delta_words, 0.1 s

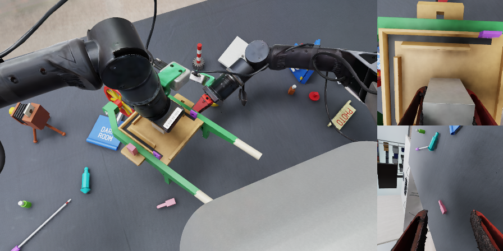R 19 660 326, -73 43 -53, 23 89 39, 38. L -56 489 229, 13 99 9, 80 -5 -60, 32. Camera 783, 0 91 41, 100 0 0

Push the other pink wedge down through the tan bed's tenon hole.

R right 8 down 37 near 58 tipaway 13 ccw 9 tipright 1 open 6 L left 6 up 41 near 17 tipnear 1 cw 1 tipright 1 close 32
